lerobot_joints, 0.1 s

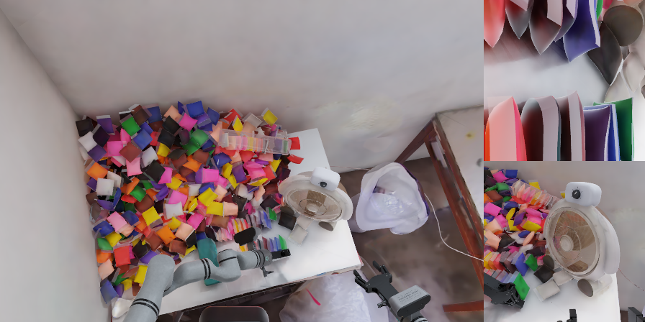R joints -19 102 -23 -99 -90 -106 118, 236 -422 207, 77 30 -56, 37 -93 1, 64. L joints -70 -122 150 53 119 20 -266, 330 -211 14, 22 -67 -71, 10 -71 70, 0. Camera 64 -21 1300, 45 -2 -89, -2 -100 1
{"right_j1.pos": -19.1, "right_j2.pos": 101.7, "right_j3.pos": -22.7, "right_j4.pos": -99.5, "right_j5.pos": -90.1, "right_j6.pos": -105.8, "right_j7.pos": 118.4, "right_grip.pos": 100, "left_j1.pos": -70.1, "left_j2.pos": -122.1, "left_j3.pos": 150.1, "left_j4.pos": 52.5, "left_j5.pos": 118.6, "left_j6.pos": 20.3, "left_j7.pos": -266.1, "left_grip.pos": 0}

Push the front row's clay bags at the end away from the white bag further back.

{"right_j1.pos": -19.1, "right_j2.pos": 101.7, "right_j3.pos": -22.7, "right_j4.pos": -99.5, "right_j5.pos": -90.1, "right_j6.pos": -105.8, "right_j7.pos": 118.4, "right_grip.pos": 100, "left_j1.pos": -72.7, "left_j2.pos": -121.8, "left_j3.pos": 149.7, "left_j4.pos": 45.6, "left_j5.pos": 99.2, "left_j6.pos": 18.7, "left_j7.pos": -248.5, "left_grip.pos": 0}
